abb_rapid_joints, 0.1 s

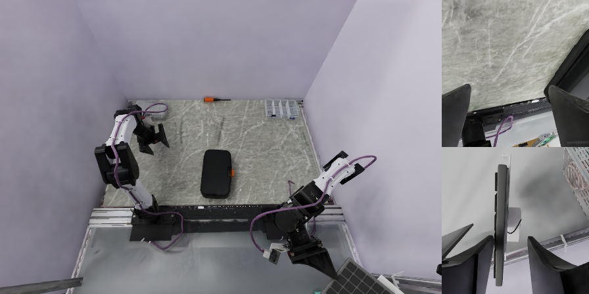R joints 125 40 48 -43 -70 75, -215 -299 319, -93 -31 -20, 28 -23 -93, 39. L joints 10 100 82 -69 21 -7, 303 293 127, 11 -34 -93, 25 -90 36, 88. Camera -187 13 955, 51 -2 -86, -2 -100 2
T_ROB_R: MoveAbsJ [125.2,39.7,48.1,-43.3,-69.5,75.3], vmax, fine, tool0;
T_ROB_R: g_MoveTo 38.7;
T_ROB_L: MoveAbsJ [9.8,100.0,82.0,-69.1,20.6,-6.6], vmax, fine, tool0;
T_ROB_L: g_MoveTo 87.8;

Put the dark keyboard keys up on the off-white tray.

T_ROB_R: MoveAbsJ [124.7,40.0,50.1,-45.2,-73.2,77.9], vmax, fine, tool0;
T_ROB_R: g_MoveTo 39.6;
T_ROB_L: g_MoveTo 88.1;
